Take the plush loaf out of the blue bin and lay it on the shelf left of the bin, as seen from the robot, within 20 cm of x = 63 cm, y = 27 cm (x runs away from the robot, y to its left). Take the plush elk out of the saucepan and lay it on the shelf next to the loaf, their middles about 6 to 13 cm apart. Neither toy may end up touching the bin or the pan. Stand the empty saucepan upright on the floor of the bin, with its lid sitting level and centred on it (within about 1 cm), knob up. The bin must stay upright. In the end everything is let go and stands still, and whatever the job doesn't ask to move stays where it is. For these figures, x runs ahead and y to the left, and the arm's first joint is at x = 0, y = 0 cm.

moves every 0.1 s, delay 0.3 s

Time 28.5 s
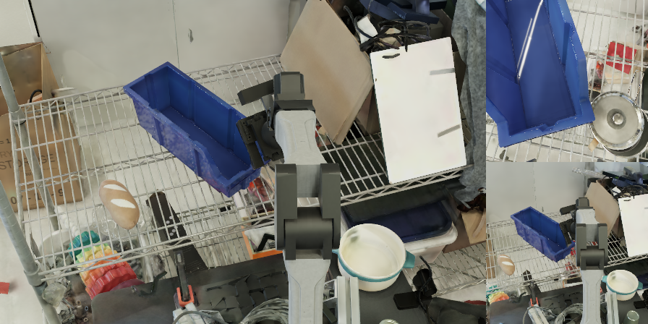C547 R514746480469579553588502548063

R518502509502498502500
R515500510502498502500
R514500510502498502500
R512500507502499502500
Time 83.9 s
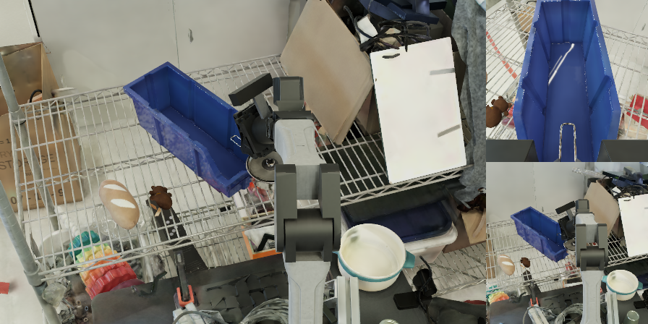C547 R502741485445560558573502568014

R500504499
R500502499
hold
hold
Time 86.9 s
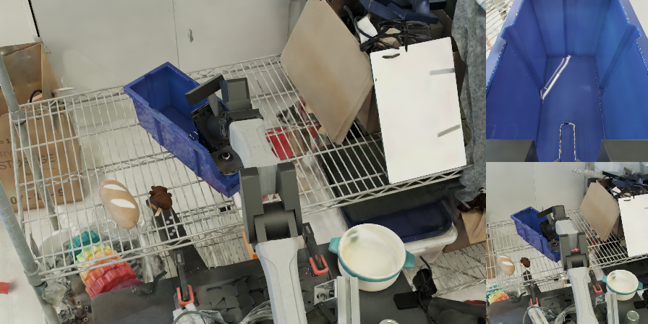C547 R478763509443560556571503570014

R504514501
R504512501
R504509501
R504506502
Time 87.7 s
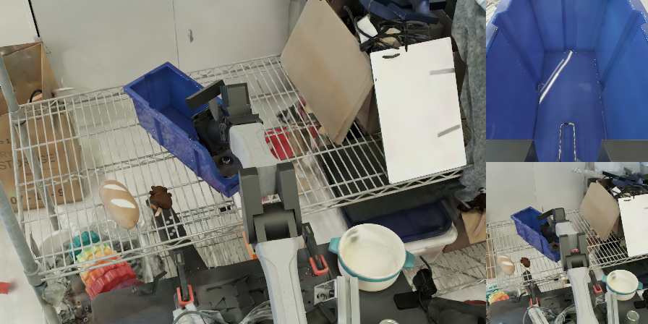C547 R479766509443560556572502570014

R503503501
R502502501
R502501500
hold
hold
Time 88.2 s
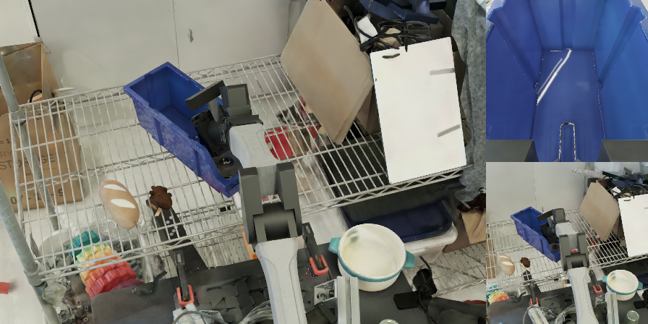C547 R479767509444560557572502569014

R500500500499499500514
R500500499499499500514
R500500499499499500513
hold
R499498499
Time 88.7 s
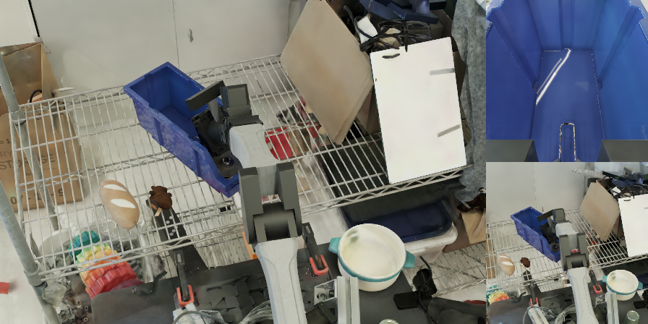C547 R479767509444560557572501569022

R499499499
hold
R499500498
R500491495497500500500
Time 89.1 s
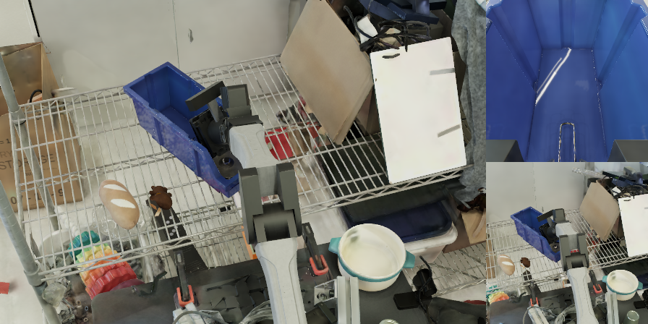C547 R479767509444561557572501569026

R501481492496500499500
R508460489498500500500
R515444487501499500500
R527436474501499499500
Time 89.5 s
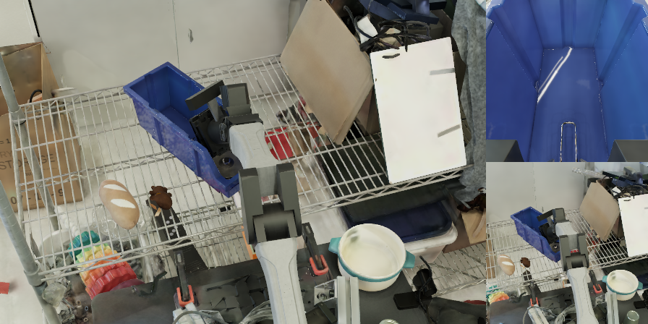C547 R479766509444562555572502569026

R539425465503499498500
R534437474504500499500
R531451477504500498500
R527471476501500498500
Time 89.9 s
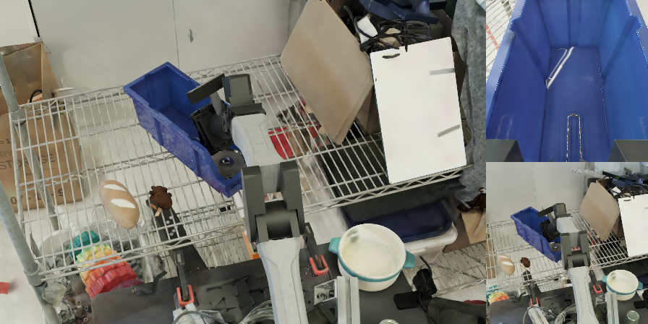C547 R482758503444565552571505570026

R528487466496500497500
R522488470496500497500
R524481475
R522476479501500498500
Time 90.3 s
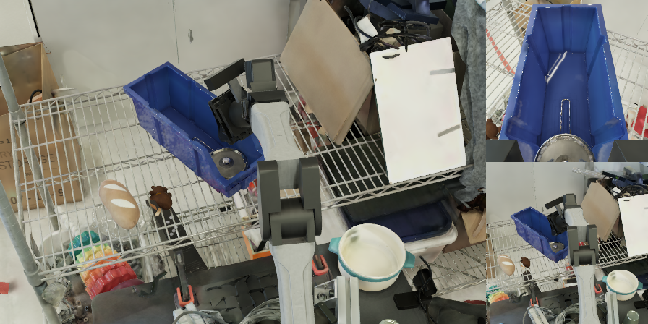C547 R492745496446565553571502570026

R520476479502500498500
R518477482502501498500
R514481484
R512484486501500499500
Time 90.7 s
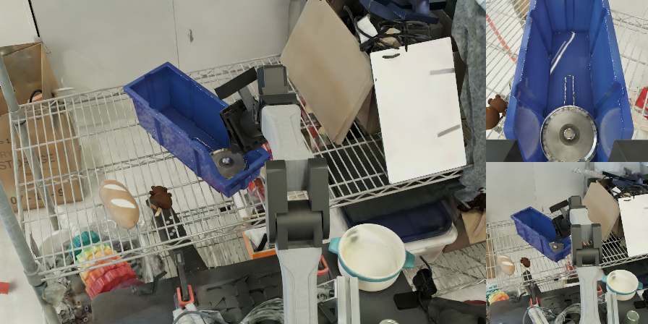C547 R499745489448569550572504570026

R511486488
R511486488501501499500
R511485487
R511483488502501498500
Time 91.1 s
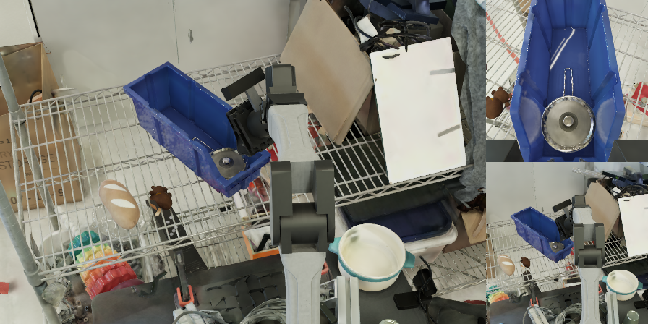C547 R502743485449570549572504570026

R510482489
R508483492503501499500
R507485493
R506486495
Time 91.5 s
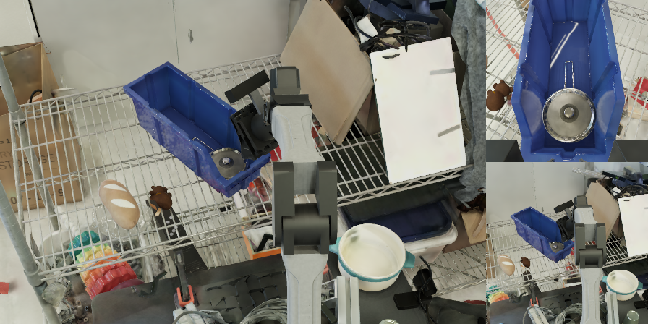C547 R504743483449571548572504570026

R505487495
R505487495
R505486495
R505487497
R503489499
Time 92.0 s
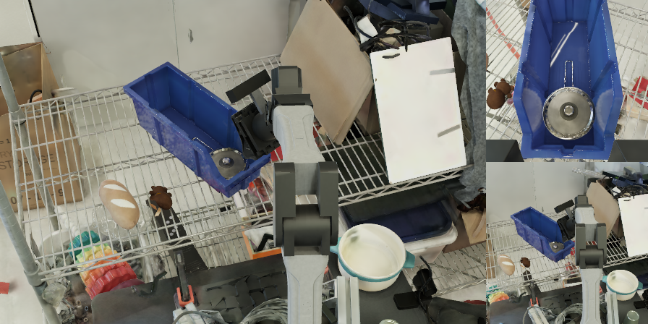C547 R505742482449572548572504570026

R502496500
R500502500
R500505501
R500504501
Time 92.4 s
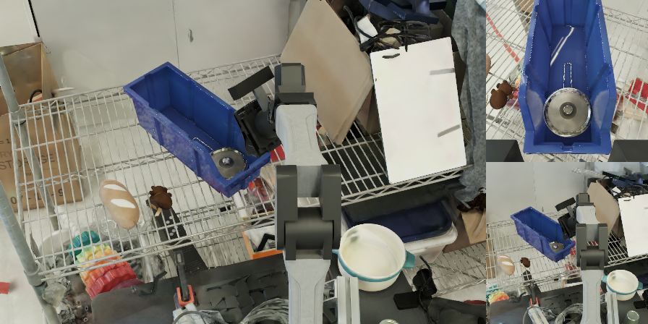C547 R506738481450570550572502569026

R500503502
R500503502
R500503502
R500503502
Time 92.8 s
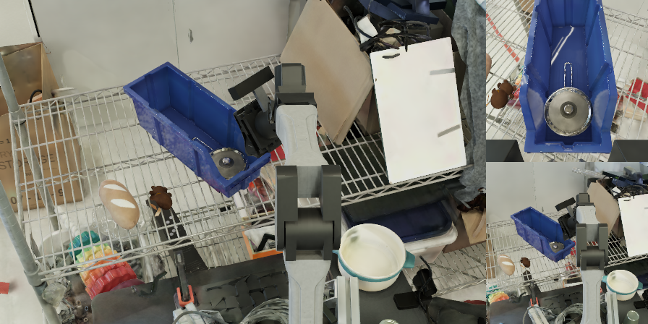C547 R506738481450570550572502569026

R500503502
R500503501
R500503501
R500503500
R499503500
R499503500
R500503500
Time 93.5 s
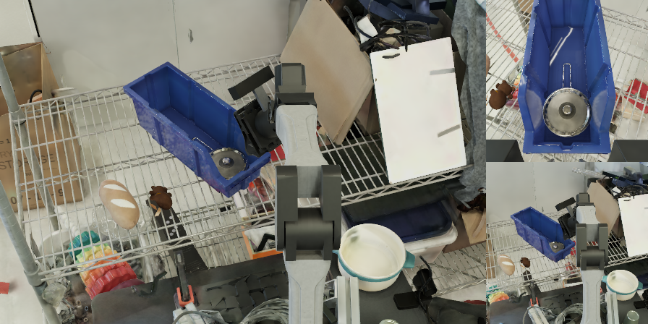C547 R506738481450570551572502569026

R499503500
R499503500
R500503500
hold
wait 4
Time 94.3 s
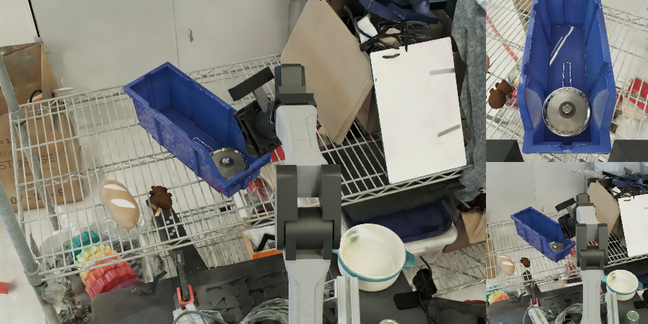C547 R506739481450570550572502569026

done
